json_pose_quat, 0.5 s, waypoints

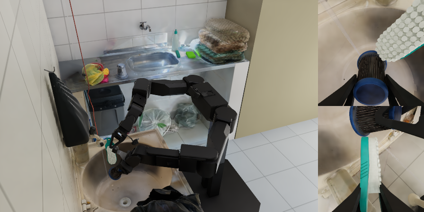R 735 149 111, 73 43 -53, 1 77 64, 23. L 719 250 45, 53 -38 -76, -57 -82 1, 47. Base. Camera 852 1244 1097, -27 -78 -56, -95 33 0
{"right": {"position": [0.735, 0.149, 0.111], "rotation": [0.375, 0.141, 0.863, 0.309], "gripper": 0.023}, "left": {"position": [0.719, 0.250, 0.045], "rotation": [0.107, 0.895, -0.282, 0.330], "gripper": 0.047}, "base": [0.000, 0.000, 0.000]}

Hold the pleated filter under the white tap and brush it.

{"right": {"position": [0.710, 0.113, 0.133], "rotation": [0.276, 0.409, 0.810, 0.317], "gripper": 0.000}, "left": {"position": [0.688, 0.245, 0.027], "rotation": [0.076, 0.924, -0.272, 0.256], "gripper": 0.003}}
